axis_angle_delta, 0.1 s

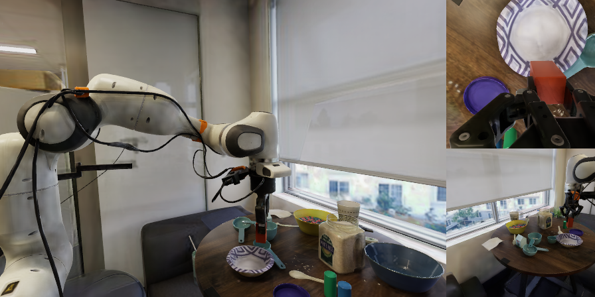R 553 -29 146, -1 2 -100, 70 71 1, 30. Camera 166 -554 439, 44 89 -7, 89 -45 -3

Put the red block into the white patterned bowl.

position: -3.5 4.1 -2.1; rotation: -0.11 -0.03 -0.99 12.0; gripper: 0.0
